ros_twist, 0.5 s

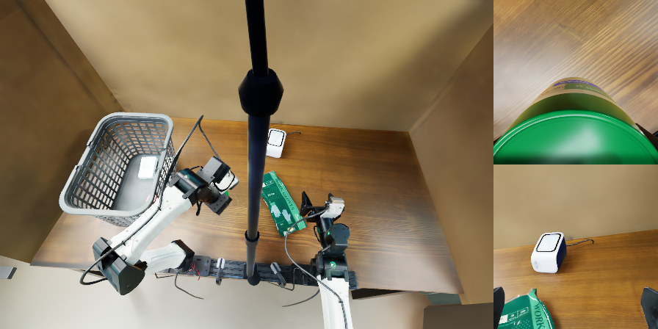R 246 -229 190, 99 12 -5, 11 -98 -19, 102. L 194 129 215, 29 -16 -94, -64 -76 -7, 68. Camera -147 15 979, 54 3 -84, 8 -100 1

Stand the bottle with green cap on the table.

right_twist: {linear: {x: 0.000, y: 0.000, z: 0.000}, angular: {x: 0.00, y: 0.00, z: 0.00}}
right_gripper: {position: 0.102}
left_twist: {linear: {x: -0.025, y: -0.103, z: -0.104}, angular: {x: 0.00, y: 0.09, z: -0.24}}
left_gripper: {position: 0.063}
